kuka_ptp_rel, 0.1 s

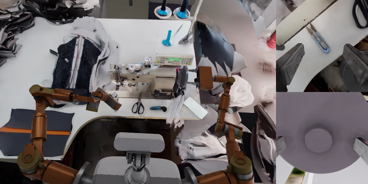R joints 165 -65 -62 -37 91 107 89, 618 -316 174, 3 100 0, -100 3 0, 84. L joints -12 57 -14 -118 -62 87 -61, 435 166 121, 26 -19 -95, -61 -79 0, 46. Camera -5 9 1235, 42 0 -91, 5 -100 2

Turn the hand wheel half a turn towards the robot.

R: PTP_REL {A1 -0.04, A2 -0.13, A3 -0.02, A4 -0.17, A5 -0.02, A6 -0.08, A7 0.07}
L: GRIP(46.5)
